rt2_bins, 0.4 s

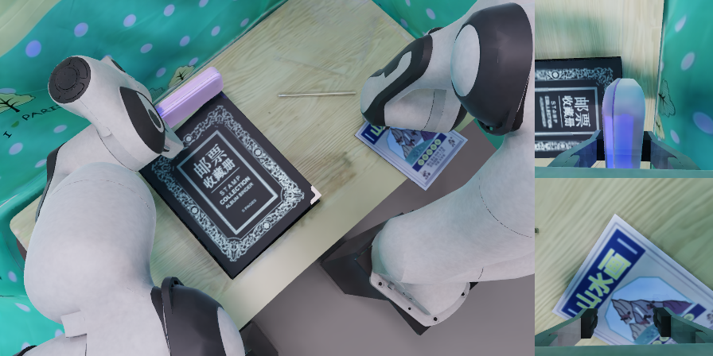R 219 -424 35, -16 16 -97, -66 -75 -2, 59. L 526 1 177, -1 -24 -97, 100 0 -1, 29. Camera 146 31 1056, 16 -14 -98, -64 -77 0

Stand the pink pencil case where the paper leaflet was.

0 169 134 136 122 114 184 60 128 128 128 128 128 128 184
